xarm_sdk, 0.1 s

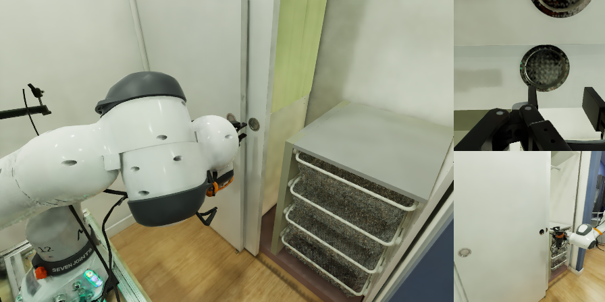R 672 18 47, 100 0 3, -3 -2 100, 47. Camera 29 -536 511, 58 59 -56, 70 -71 -2
arm.set_servo_cartesian([671.6, 18.5, 46.9, 88.4, -1.3, 90.0])
arm.set_gripper_position(447)

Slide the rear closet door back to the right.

arm.set_servo_cartesian([674.1, 20.6, 41.2, 90.2, -0.1, 89.4])
arm.set_gripper_position(443)
